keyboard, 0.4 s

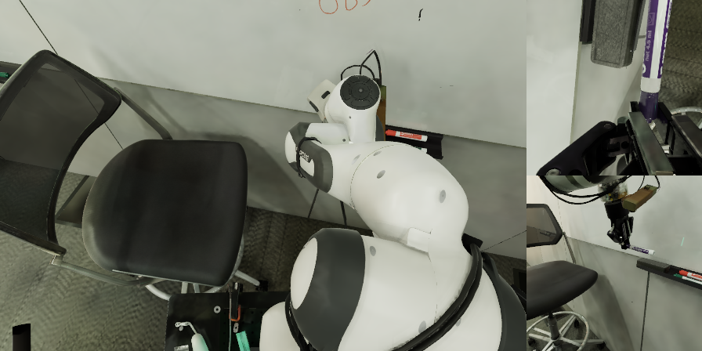R 186 803 539, 4 93 37, -5 37 -93, 17. Camera 1009, 0 89 45, 100 0 0

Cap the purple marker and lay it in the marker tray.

> d47 f6 w7 e2 l1 x16
